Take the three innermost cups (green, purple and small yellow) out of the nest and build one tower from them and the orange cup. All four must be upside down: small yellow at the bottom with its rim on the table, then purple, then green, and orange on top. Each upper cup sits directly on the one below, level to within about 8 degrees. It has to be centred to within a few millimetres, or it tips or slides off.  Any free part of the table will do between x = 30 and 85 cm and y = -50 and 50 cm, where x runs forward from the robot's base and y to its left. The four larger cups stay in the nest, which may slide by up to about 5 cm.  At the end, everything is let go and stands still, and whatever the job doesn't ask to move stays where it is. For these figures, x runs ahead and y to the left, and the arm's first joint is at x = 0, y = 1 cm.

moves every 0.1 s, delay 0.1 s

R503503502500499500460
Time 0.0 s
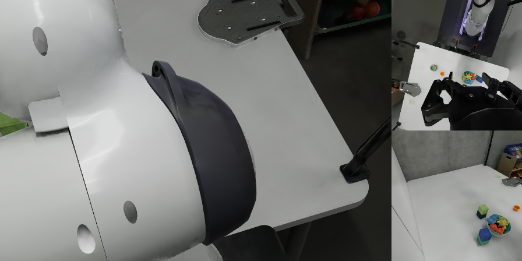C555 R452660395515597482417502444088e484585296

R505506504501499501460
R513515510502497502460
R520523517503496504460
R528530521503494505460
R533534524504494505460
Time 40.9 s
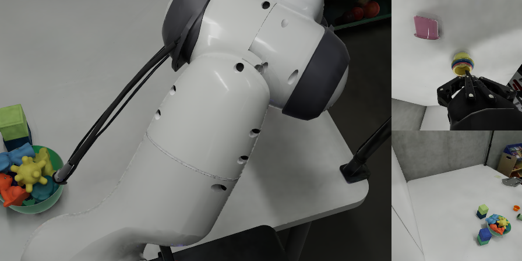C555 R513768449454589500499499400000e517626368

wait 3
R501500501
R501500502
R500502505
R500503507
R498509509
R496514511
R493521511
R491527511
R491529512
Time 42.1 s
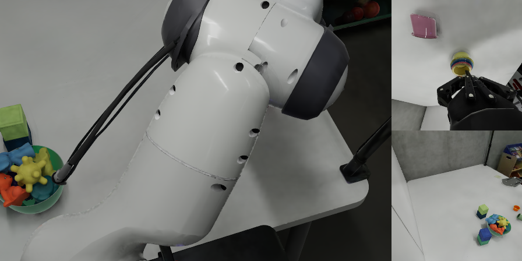C555 R512769449454589499499498400000e517627369

R493529513
R496523514
R498517514
R500512514
R501510513
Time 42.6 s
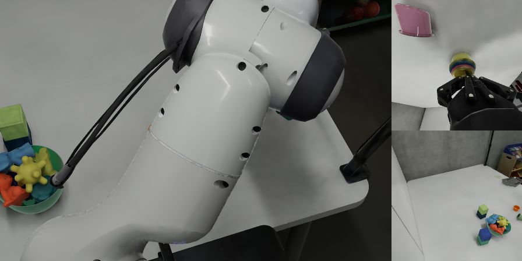C555 R510775448454589499499498400000e517630371

R501509513
R500509512
R499509510502500499540
R499507507501500499540
R499505504501500500540
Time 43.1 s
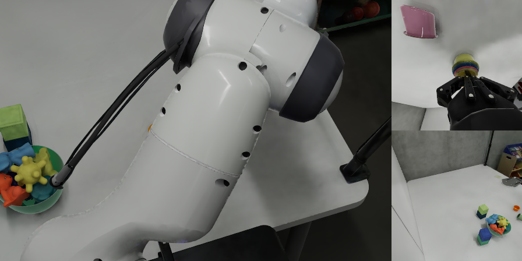C555 R510776451454589500498499400007e517632372

R500501502500500500532
R502499500500500500522
R501499499500500500522
R500496496500500500522
R500493494500500500521
R500485493500500500521
R499477491500500500521
R499468491500500500522
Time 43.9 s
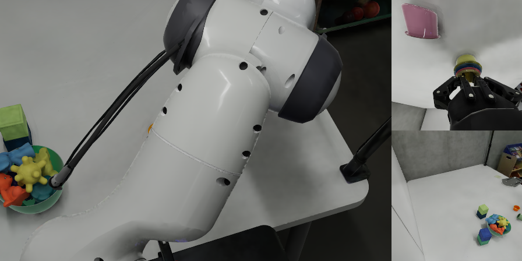C555 R510777452455589501498500400022e517633372

R498461489499500500522
R497460487499500501521
R496462485498500501522
R496471484498500502521
R496479484498500502521
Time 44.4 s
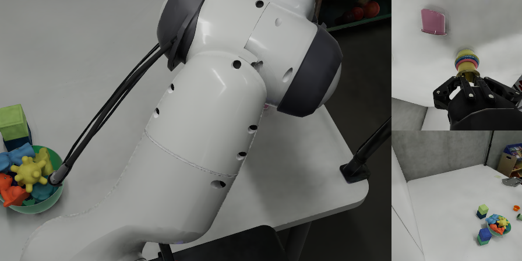C555 R511768454456590502498501400022e516627370

R495486484498500502521
R495489484498500502521
R495490485498500502521
R495490486498500502521
R496489488499500502521
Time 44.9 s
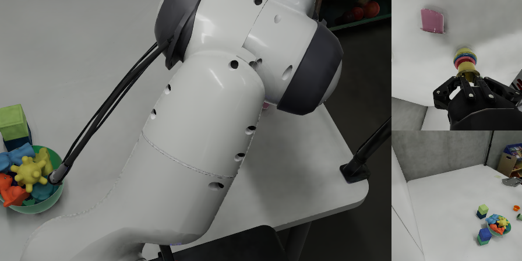C555 R510766452456590501498501400022e515625369

R498491492499499501521
R499494495500499501521
R499498498500499500521
R499501501500499500521
R500503502500499500521
